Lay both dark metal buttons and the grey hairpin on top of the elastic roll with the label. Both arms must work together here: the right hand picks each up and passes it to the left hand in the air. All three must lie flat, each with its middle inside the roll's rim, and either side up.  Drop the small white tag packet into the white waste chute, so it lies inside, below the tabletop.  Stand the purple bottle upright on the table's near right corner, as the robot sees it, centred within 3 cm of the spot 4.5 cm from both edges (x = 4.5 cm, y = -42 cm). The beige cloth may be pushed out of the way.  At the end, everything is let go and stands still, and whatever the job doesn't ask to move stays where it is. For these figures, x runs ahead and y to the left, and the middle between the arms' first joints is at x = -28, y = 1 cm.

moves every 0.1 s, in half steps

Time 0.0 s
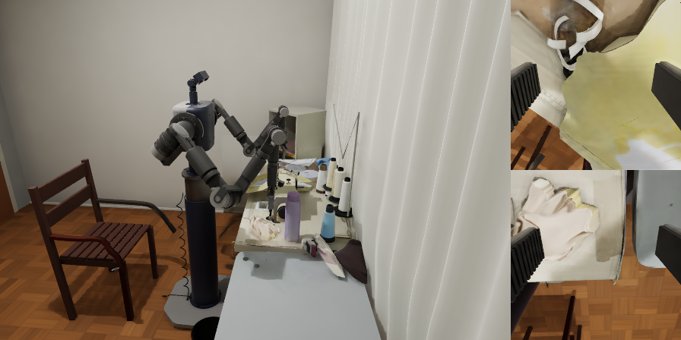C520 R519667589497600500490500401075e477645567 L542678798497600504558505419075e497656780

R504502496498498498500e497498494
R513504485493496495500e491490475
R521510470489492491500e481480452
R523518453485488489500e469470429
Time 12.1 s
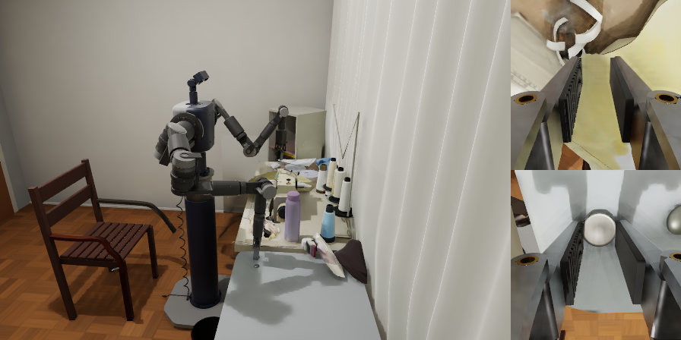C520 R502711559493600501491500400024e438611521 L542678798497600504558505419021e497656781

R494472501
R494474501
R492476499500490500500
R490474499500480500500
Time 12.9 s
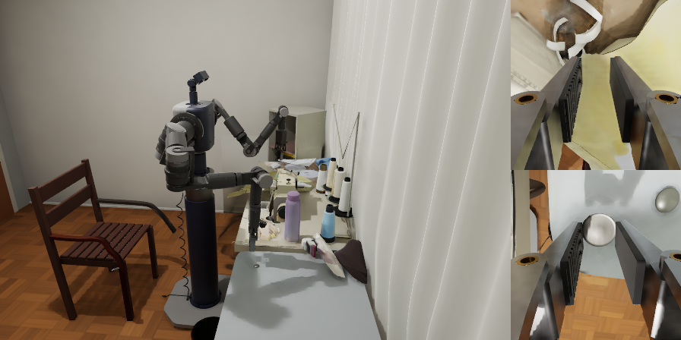C520 R497701559493600500512500401024e434606520 L542678798497600504558505419021e497656781

R488478501500480500500
R486476501500478500500
R488478499500480498500e489476495
R488478499500478498500e489474495
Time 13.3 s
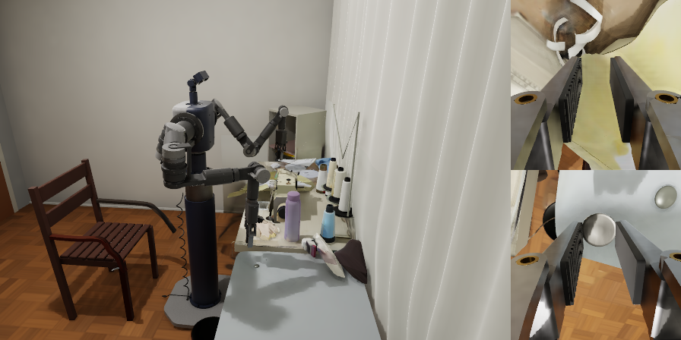C520 R494696560493600499528501404024e432603519 L542678798497600504558505419021e497656781

R486474499498476500500
R488476501500480500500
R490480501500482500500
R490482499500484500500
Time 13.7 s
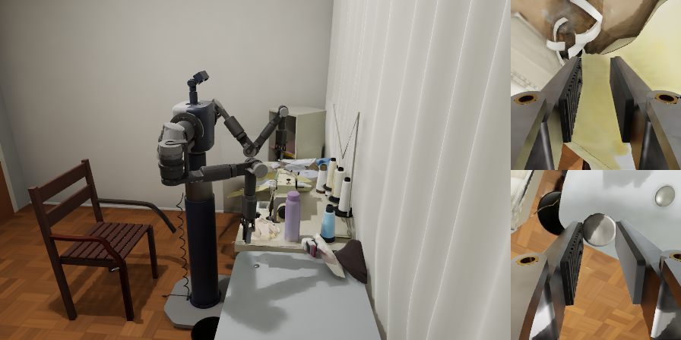C520 R492692560493600497542501409024e431601518 L542678798497600504558505419021e497656781

R496490500500490498500
R498496498
hold
hold
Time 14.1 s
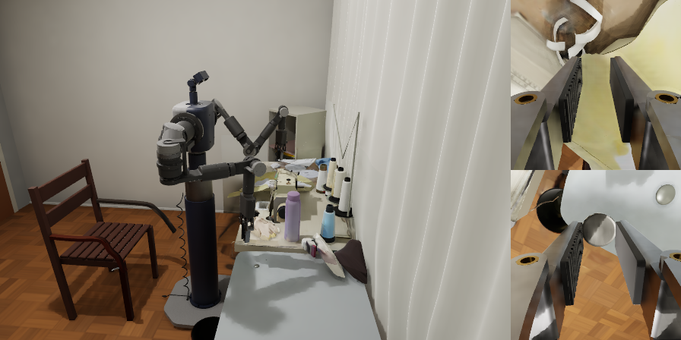C520 R491691560494600497545500411024e430600518 L542678798497600504558505419021e497656781

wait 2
R507500511502500500500e508500501
R524494544508498497500e525502506
R545486586516494494500e548500513
R561476629521492492500e570496521
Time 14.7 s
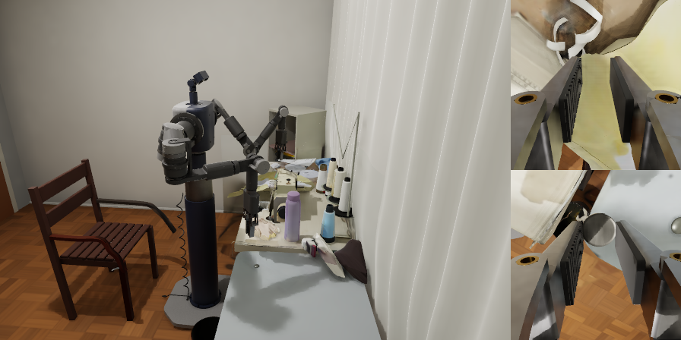C520 R497689572497600505547506412024e436599520 L542678798497600504558505419021e497656781

R571462664525490491500e592488533
R573446692527486491500e607474546
R565428713527484491500e617458561
R549414724527484493500e620438574
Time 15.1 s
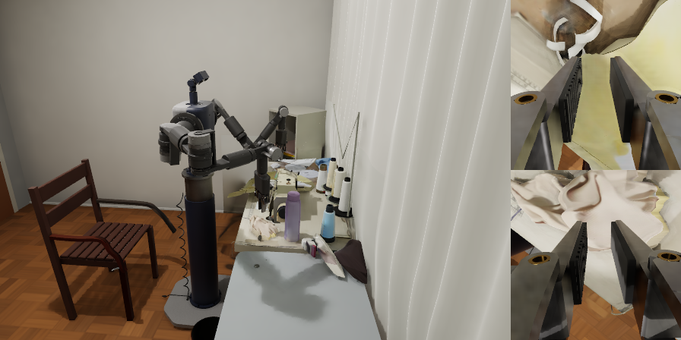C520 R510677613501597526554522419018e456594529 L542678798497600504558505419021e497656781

R531406726524484496500e618418591
R500500500500500500500
R500500500500500500500
R502484536506504503500
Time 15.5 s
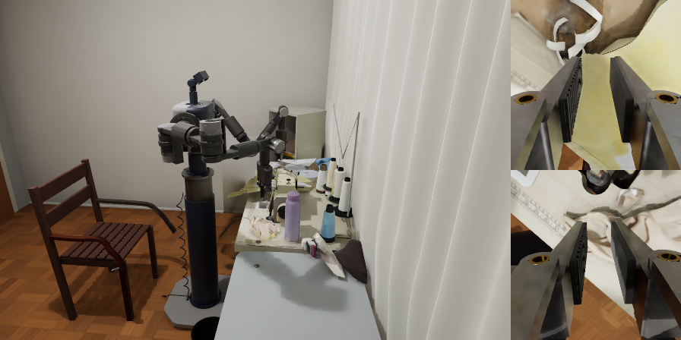C520 R512671629500595533555527421018e464587535 L542678798497600504558505419021e497656781

R504484540504496498500
hold
Re502512500
Re502512500
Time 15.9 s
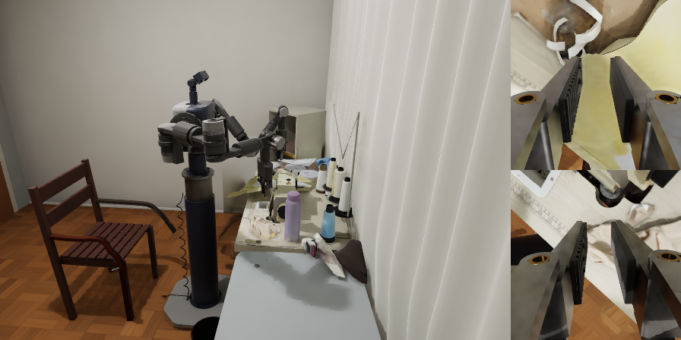C520 R513670631501594533556527422018e467587537 L542678798497600504558505419021e497656781

hold
hold
hold
R499504494498498500500e500504500
R500516480496490496500e496504496
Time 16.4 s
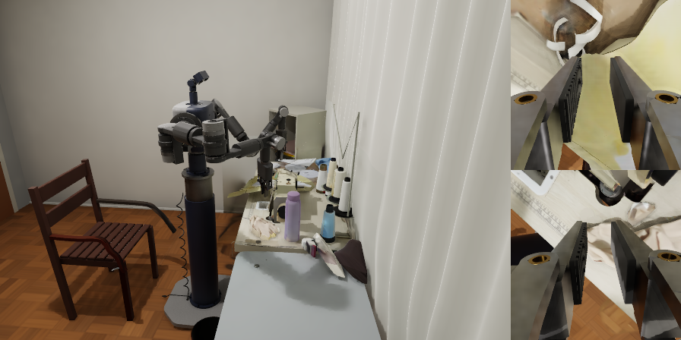C520 R513670631501595532558526423018e466587536 L542678798497600504558505419021e497656781

R500530464491482493500e491504493
R499544446487476493500e489504491
R495554432483470492500e487504489
R494560418481466492500e482504486
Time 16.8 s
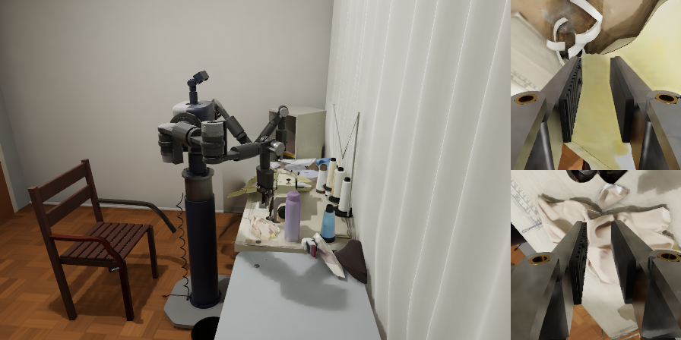C520 R513680619502597523575514435018e464588535 L542678798497600504558505419021e497656781

R489564411479460492500e480506484
R485564407477458494500e480506484
R481562405478456496500e481504486
R479558406480458498500e478504484
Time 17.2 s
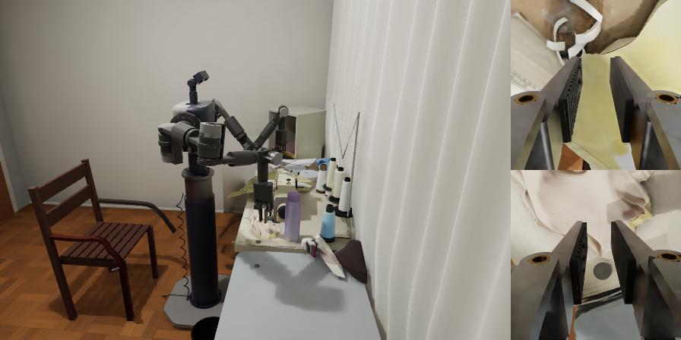C520 R510693599501600507593501462018e460589532 L542678798497600504558505419021e497656781

R475550412482460502500e479504486
R476542422482464502500e483504488
R479534434484472502500e487504491
R483526451490478503500e489502493
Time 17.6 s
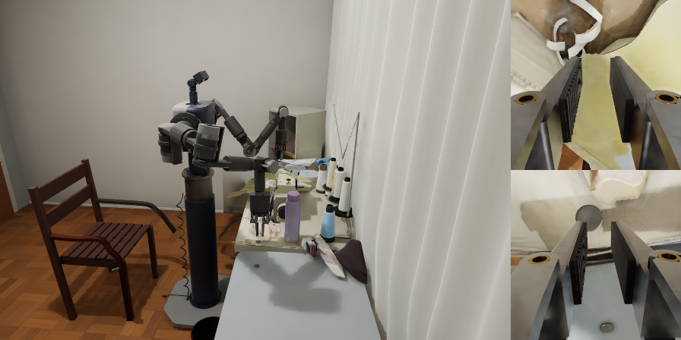C520 R506701584500600495599499487018e457589529 L542678798497600504558505419021e497656781

R489514471494488503500e494502497
R495506488e498502498
hold
hold
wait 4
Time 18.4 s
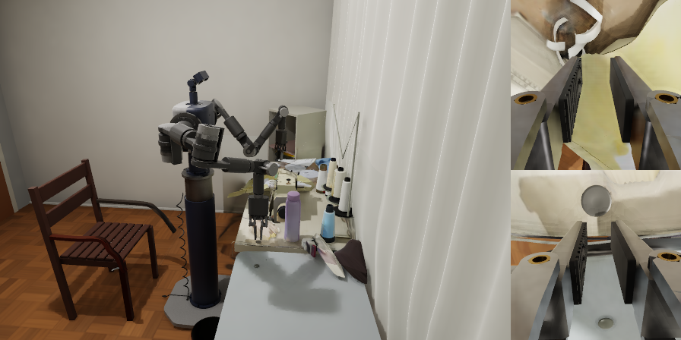C520 R505703581500600493600500490018e456590529 L542678798497600504558505419021e497656781

R501504506500500500518
R499508510500500500518
R499508512500498500513
R499508512
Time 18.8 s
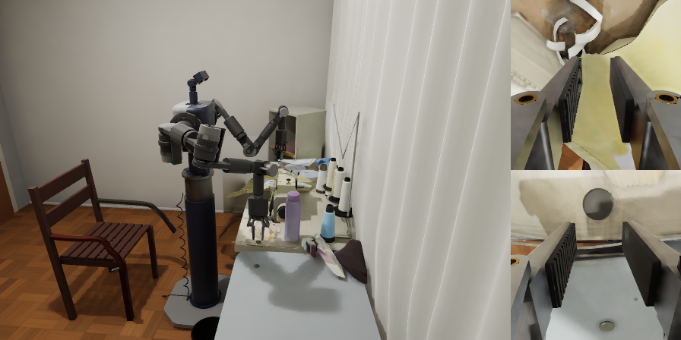C520 R505704582499600493600500490034e457590529 L542678798497600504558505419021e497656781

R501508510
R501508506
R500510502
R498510502e507490505
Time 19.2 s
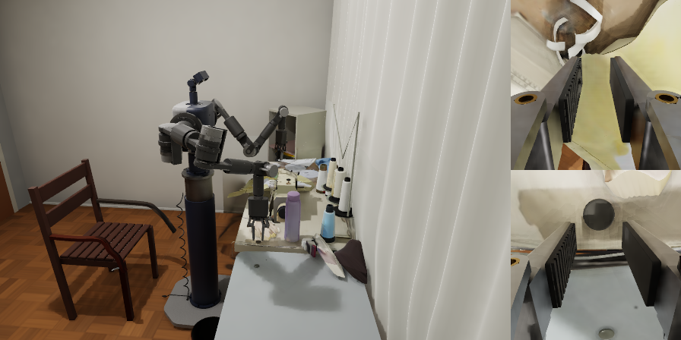C520 R504706584499600493600500491034e458591530 L542678798497600504558505419021e497656781

R498508502e507488505
R502504500
R502506500
R500506500
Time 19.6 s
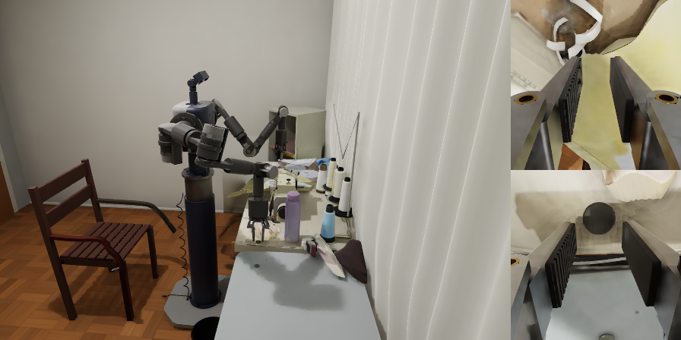C520 R505707584500600493600500491034e459590531 L542678798497600504558505419021e497656781

R500506500
R500506502
R500506502
hold
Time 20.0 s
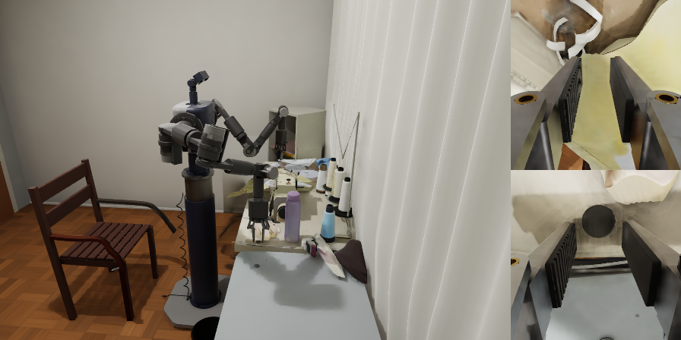C520 R505708584500600493600500491034e460590531 L542678798497600504558505419021e497656781

R500504500
R500504500e504488504
R498504500e507488505
R500504498
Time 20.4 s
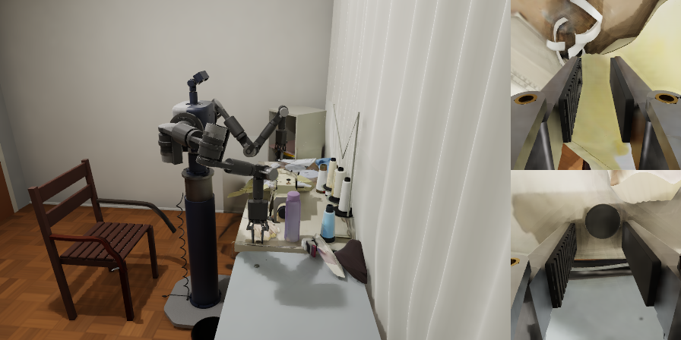C520 R504709584499600493600500491034e460589532 L542678798497600504558505419021e497656781

R500504500
R500504500
R502506500
R502504500
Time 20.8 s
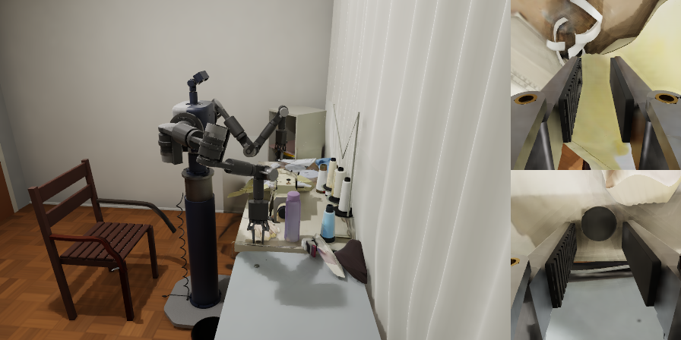C520 R505710584500600493600500491034e461589532 L542678798497600504558505419021e497656781

hold
hold
hold
R500502502
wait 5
R498502500500502500494
R498502502500502500494
R500502502500500500494
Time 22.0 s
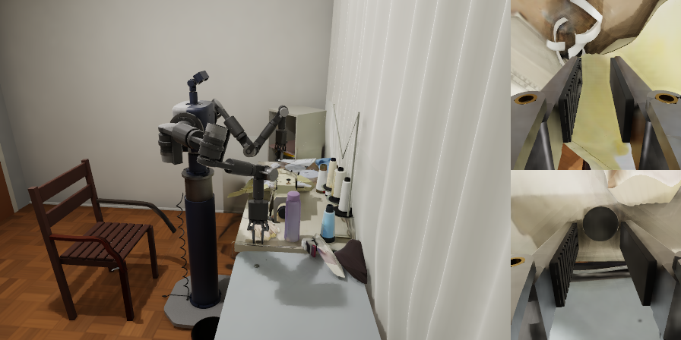C520 R504710584499600493600500491031e461589532 L542678798497600504558505419021e497656781

R498500498500502500488
R498496498500502500488
R500496498500500500492
R500498500500500500495
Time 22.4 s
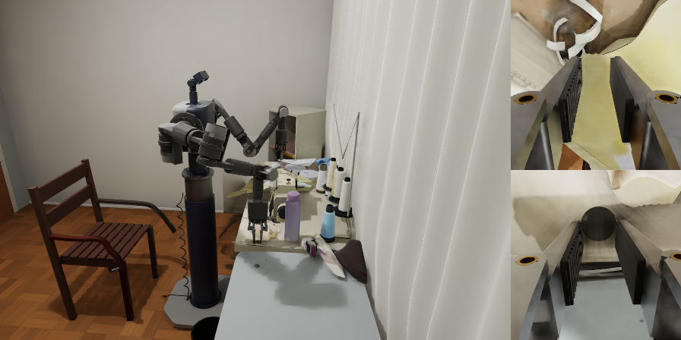C520 R504709584499600493600500491024e461589532 L542678798497600504558505419021e497656781

R500498500500500500495
R500498500500500500495
R502500500500500500505
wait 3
R500488500500504500500
R500476500500508500500
R502470500500508500500
R502478500
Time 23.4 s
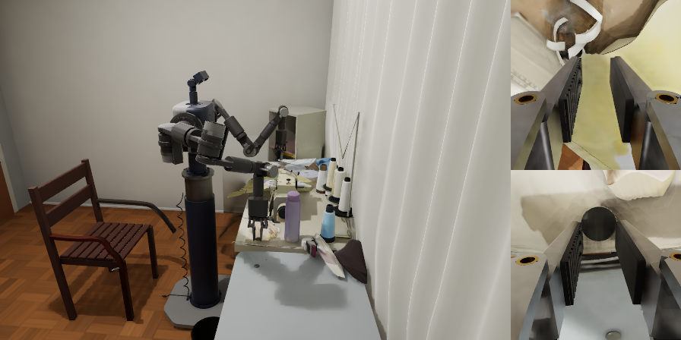C520 R504705584499600493599500487024e460587531 L542678798497600504558505419021e497656781

R502480500500514500500
R500478500500524500500
R502484500500514498500
R504494500
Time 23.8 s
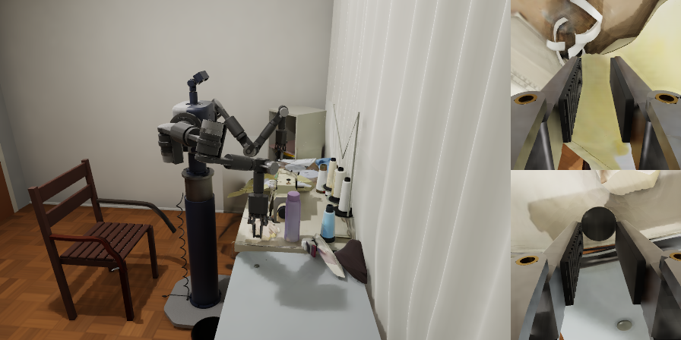C520 R504702584498600493597500476024e459586531 L542678798497600504558505419021e497656781

hold
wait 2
R505494510502502500500e504496504
R516480535504508498500e518484514
R527458568508516495500e533468527
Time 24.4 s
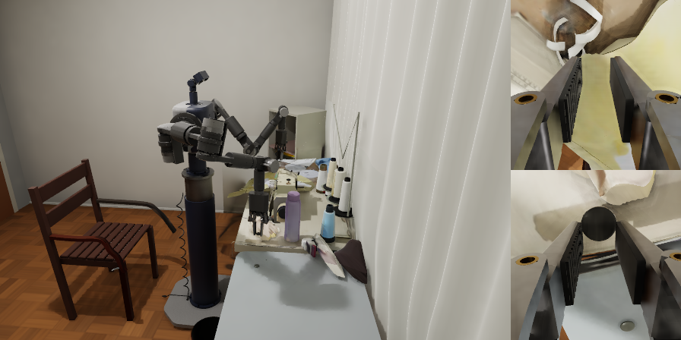C520 R505699589498600496596500471024e462583533 L542678798497600504558505419021e497656781

R536436599512520495500e545448544
R538420619512524495500e552432559
R535410627510528495500e553420571
R525404630510530495500e546410580
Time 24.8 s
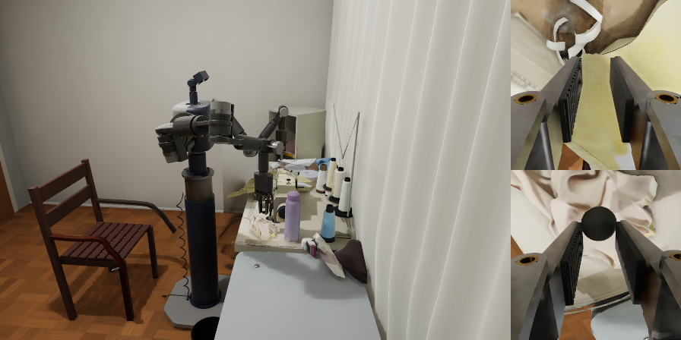C520 R512683614501600505587501450024e471570545 L542678798497600504558505419021e497656781

R515404625508532495500e535404585
R505410614504532498500e525404588
R498422599502528500500e515412585
R494436581502524498500e505424574
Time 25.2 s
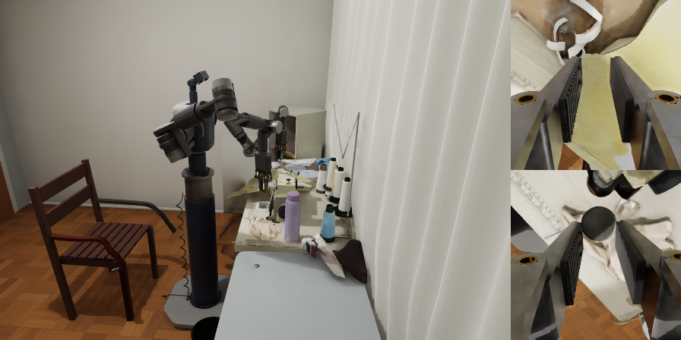C520 R512666637503600509572504430024e476553561 L542678798497600504558505419021e497656781

R494452557500520498500e498442557
R495472533500512500500e497466534
R499490512e499486514
hold
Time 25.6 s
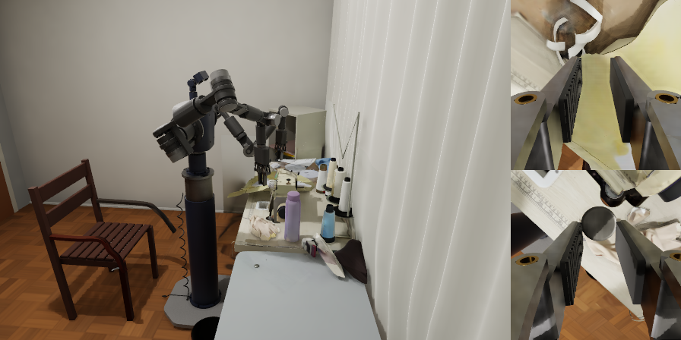C520 R511661643504600509566504425024e475546568 L542678798497600504558505419021e497656781

hold
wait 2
R504496516500502498500e505498512
R514484559503506494500e516494537
R519472615509510491500e527492566
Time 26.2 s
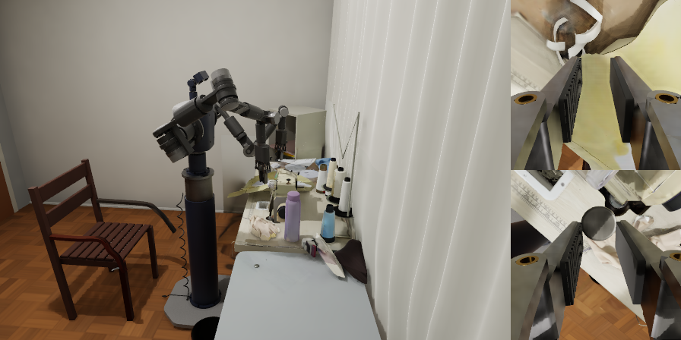C520 R513659651507599510562504422024e477545573 L542678798497600504558505419021e497656781

R514462663515514490500e535492591
R499456691519516492500e535494607
R480456699522516496500e529498614
R462462685520512498500e523502606
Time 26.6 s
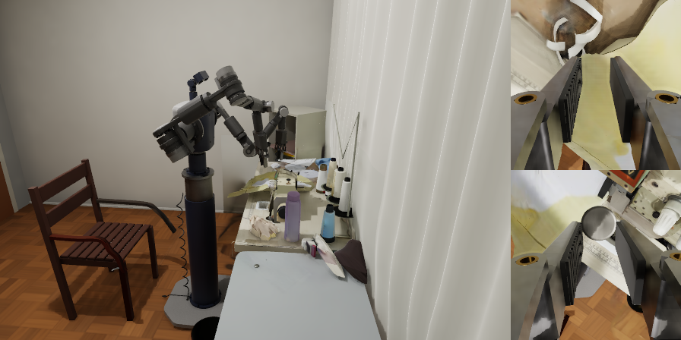C520 R512649688514596523551513415024e483544592 L542678798497600504558505419021e497656781

R457472651516508500500e515504589
R465484596510504503500e508504558
R484494538e502502524
R497500506
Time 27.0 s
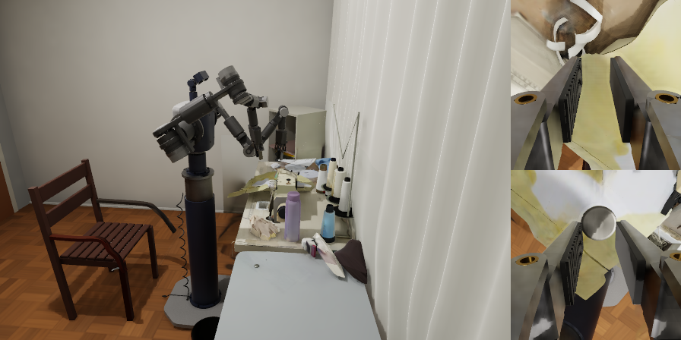C520 R507646706514595529549519415024e485544603 L542678798497600504558505419021e497656781

hold
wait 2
L502500496e500500500
L503502486494502501500e500500502
L505504473488506499500e502498502
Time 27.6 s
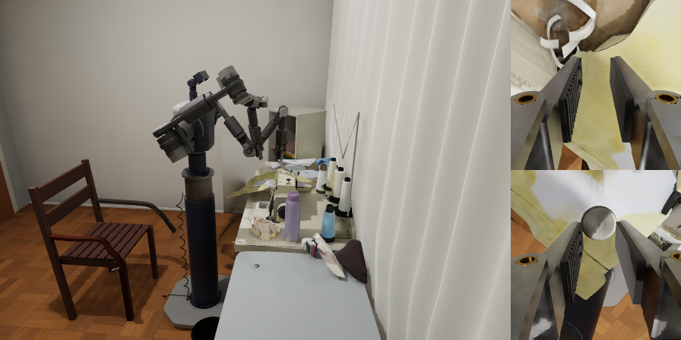C520 R507646706514595529549519415024e485544603 L543679796497600501557502418021e497656782

L508504463484508500500e502498504
L509502449480510502500e502498504
L506500441476512502500e505496506
L503496433474514503500e503498506
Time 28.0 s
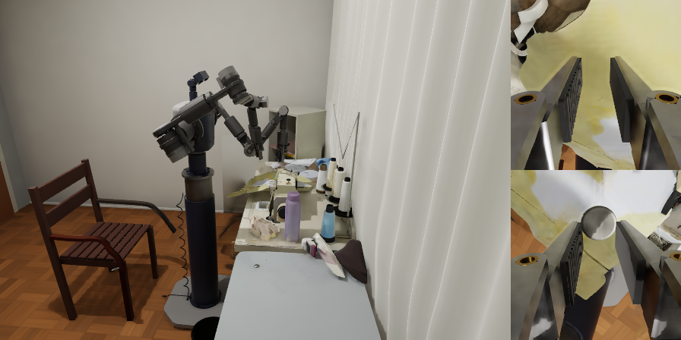C520 R507646706514595529549519415024e485544603 L544679784495599485550489414021e498656783

L499490428472514503500e503498506
L492484424470516503500e505496506
L486478425470516505500e505496508
L481474428471516507500e505496508
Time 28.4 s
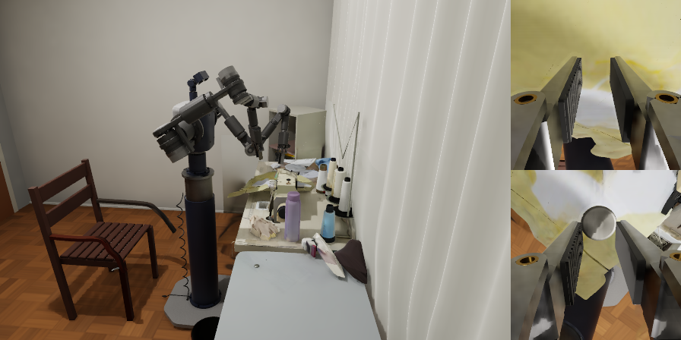C520 R507646706514595529549519415024e485544603 L541675767489593464540471413021e498655784

L475468432471518507500e505496508
L472464439473518507500e505496506
L471464447475516507500e505496506
L469464455477514506500e503498506
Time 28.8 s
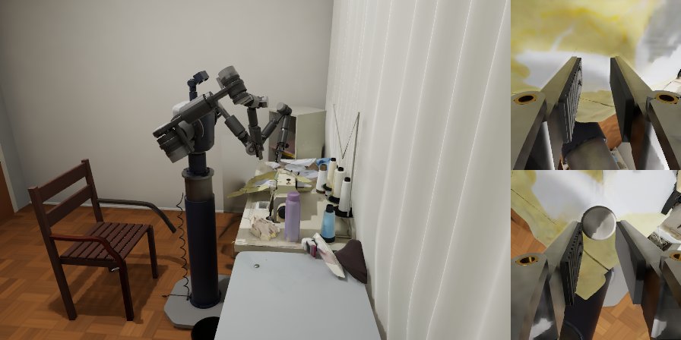C520 R507646706514595529549519415024e485544603 L535668755478583449531456416021e499654785

L470466465480514506500e503498506
L475472472486512505500e502496504
L482478482490508505500e502498504
L489488491494504503500e500500502
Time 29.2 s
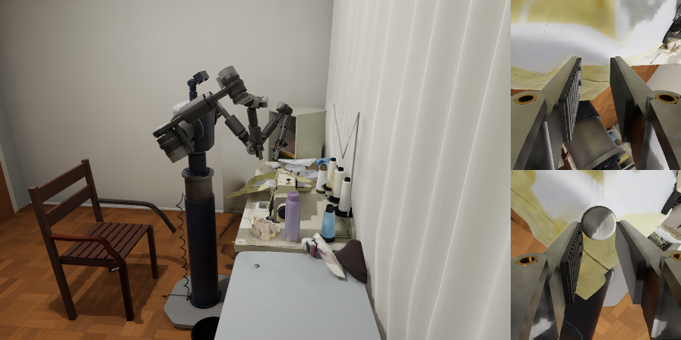C520 R507646706514595529549519415024e485544603 L530663749471577443527449418021e500654786

L496496496e500500500
hold
hold
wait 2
L498496482492508497500e498504500
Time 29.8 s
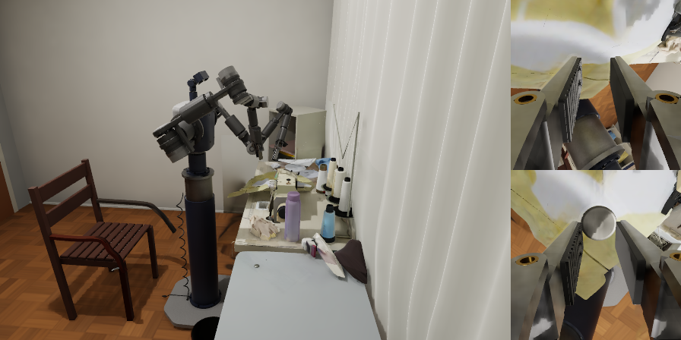C520 R507646706514595529549519415024e485544603 L530662749471576442525447419021e499654786

L487484431473528487500e492512497
L466466379450546479500e483520494
L443446353433554477500e477526490
L428432358430552479500e475528488
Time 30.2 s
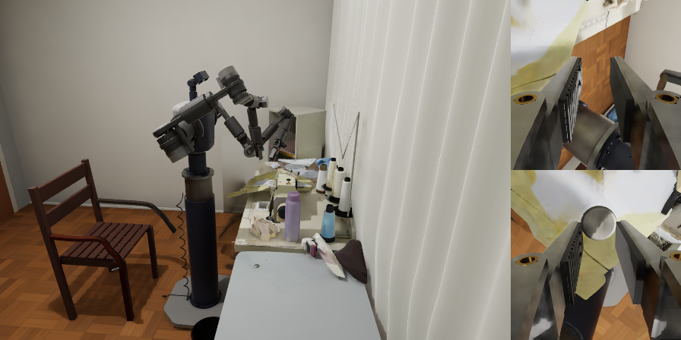C520 R507646706514595529549519415024e485544603 L522652723459554426490417445021e496658785

L429430389438540486500e479522490
L451452433461524494500e485514493
L480484476486510499500e494506499
L496498496
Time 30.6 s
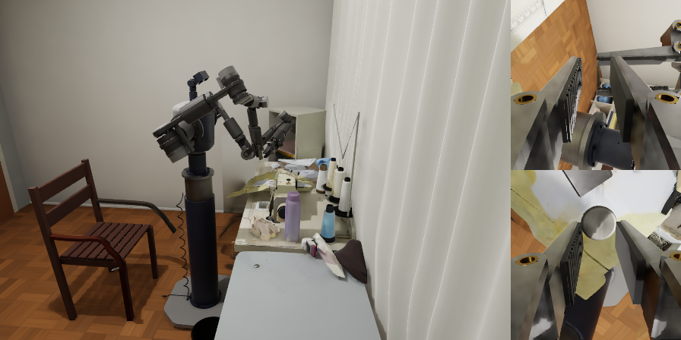C520 R507646706514595529549519415024e485544603 L514643711450538422480407468021e494660784

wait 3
L496502498
L492502497
L491502495e500508538
L491502495e503508550
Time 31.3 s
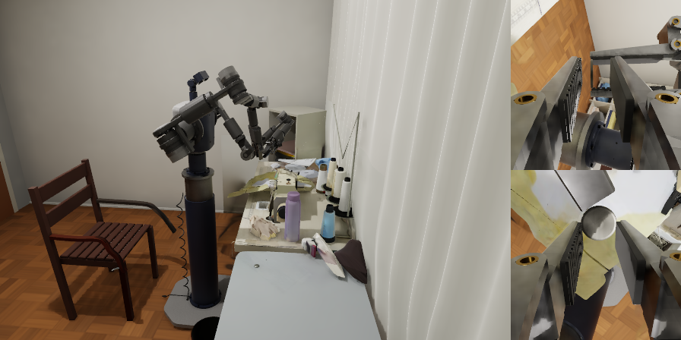C520 R507646706514595529549519415024e485544603 L512643709450537422480407469021e494661786

L492510503
L496504500
L498502498e503502530
L498502496e504502538
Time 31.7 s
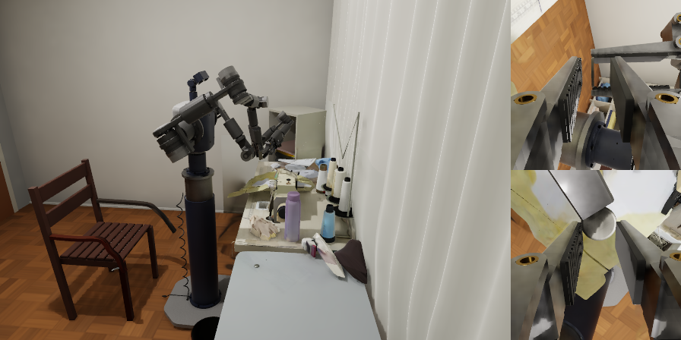C520 R507646706514595529549519415024e485544603 L511644709449537422480407469021e494662792

L498508500
L496504498
L496502496
L498502496e503500526
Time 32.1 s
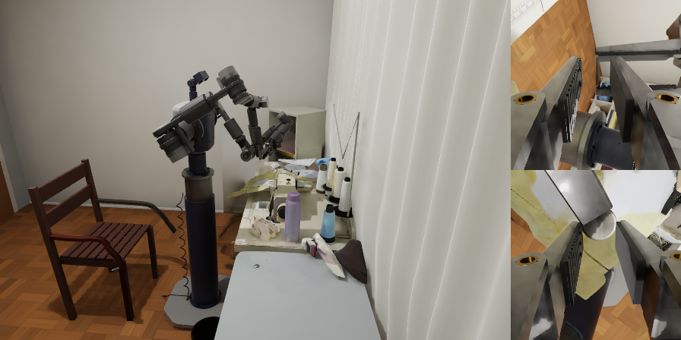C520 R507646706514595529549519415024e485544603 L511644708449537422480407469021e494662794

L498502496e505498532
L498508502
L498504498
L498502496
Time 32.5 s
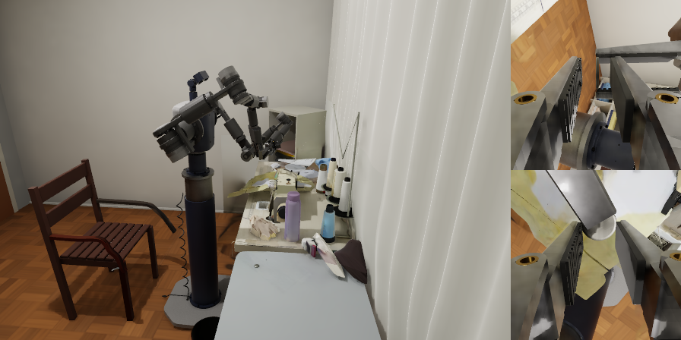C520 R507646706514595529549519415024e485544603 L510645708449538422480407468021e495662798

L498502496e502500516
L498502496e502498520
L498504500
hold
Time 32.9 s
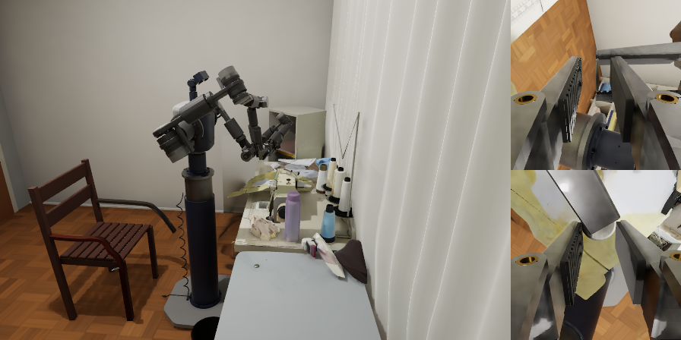C520 R507646706514595529549519415024e485544603 L510645707449538422480407468021e495662800

hold
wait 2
L500500500500500500495
L500500500500500500495
L500500500500500500495
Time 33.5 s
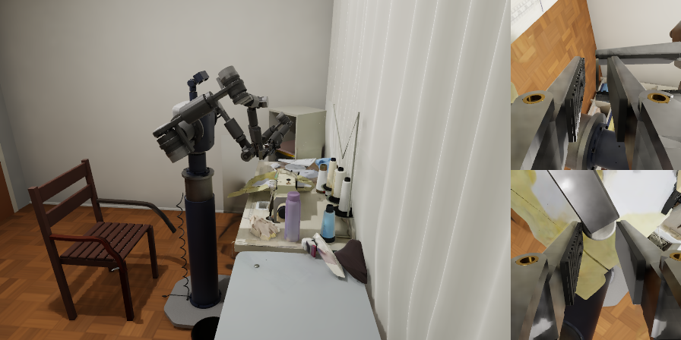C520 R507646706514595529549519415024e485544603 L510645707449538422480407468016e495662800

L500500500500500500493
L500500500500500500495
L500500500500500500494
L500500500500500500495
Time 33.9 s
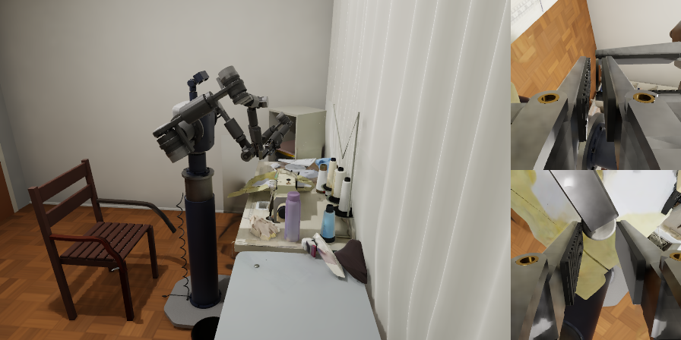C520 R507646706514595529549519415024e485544603 L510645707449538422480407468005e495662800

L500500500500500500495
hold
hold
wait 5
R500500500500500500514
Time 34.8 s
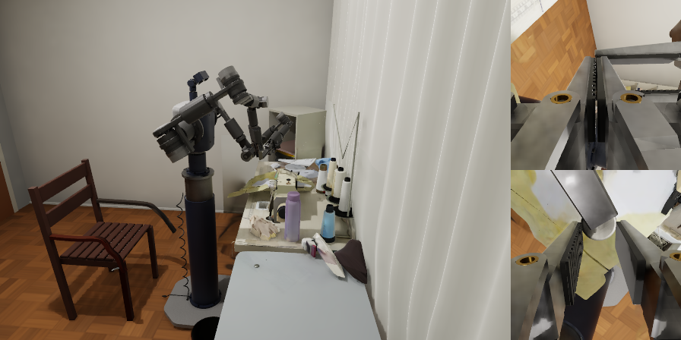C520 R507646706514595529549519415025e485544603 L510645707449538422479407468001e495662800

R500500502500500500507
R500500500500500500505
hold
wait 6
L529512505502492502500e501498510
